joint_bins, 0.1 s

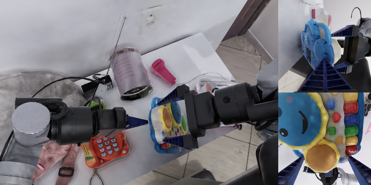R joints -88 -64 54 -144 -69 51 137, 277 83 193, 27 71 -65, -92 38 3, 103. L joints 105 128 111 -99 165 74 92, 296 131 197, -19 -88 -44, -10 -43 90, 3. Camera 186 199 746, 33 -15 -93, -42 -91 0

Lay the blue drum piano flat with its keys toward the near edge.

128 128 128 128 128 128 128 245 128 128 128 128 128 128 128 6
